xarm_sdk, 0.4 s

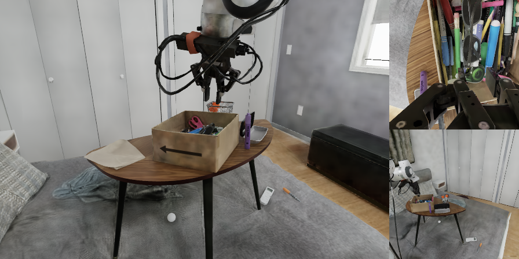R 564 233 182, 23 -7 -97, 84 51 16, 32. Camera 32 614 304, 82 -49 -31, -52 -85 -3
arm.set_servo_cartesian([564.4, 233.0, 182.2, 170.7, 10.4, 119.6])
arm.set_gripper_position(308)

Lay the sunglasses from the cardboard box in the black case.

arm.set_servo_cartesian([558.7, 248.7, 181.4, 173.8, 10.8, 120.1])
arm.set_gripper_position(314)
